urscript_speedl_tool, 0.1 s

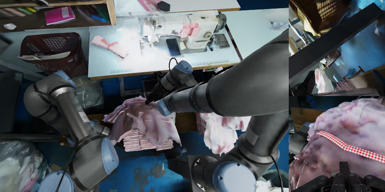R 39 788 287, -54 80 -27, 81 58 10, 1. L -58 1005 67, 87 39 -32, -13 78 61, 87. Camera 792, 3 92 38, 100 -3 0

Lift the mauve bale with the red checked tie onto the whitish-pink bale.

speedl(in_tool([-0.012, -0.001, 0.002, 0.00, 0.00, 0.00]), a=5) # right
rq_move(255) # right
speedl(in_tool([0.012, -0.007, -0.004, -0.01, 0.00, 0.04]), a=5) # left
rq_move(1) # left
